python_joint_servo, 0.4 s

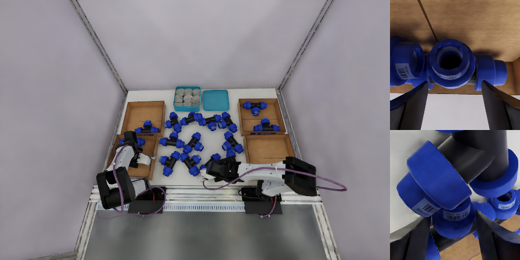R joints 73 77 34 -31 25 -36, 147 -120 39, 48 14 -86, 83 25 50, 55. L joints 15 70 33 -42 -24 113, 186 453 60, 7 43 -90, -99 11 -3, 63. Camera -159 -4 981, 49 5 -87, 1 -100 -5
right.servo_j([1.280, 1.340, 0.599, -0.548, 0.440, -0.636])
right.gripper.move(0.055)
left.servo_j([0.266, 1.218, 0.572, -0.732, -0.417, 1.976])
left.gripper.move(0.063)

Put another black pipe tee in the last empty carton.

right.servo_j([1.274, 1.196, 0.786, -0.933, 0.444, -0.575])
right.gripper.move(0.014)
left.servo_j([0.244, 1.174, 0.699, -0.958, -0.483, 1.908])
left.gripper.move(0.069)
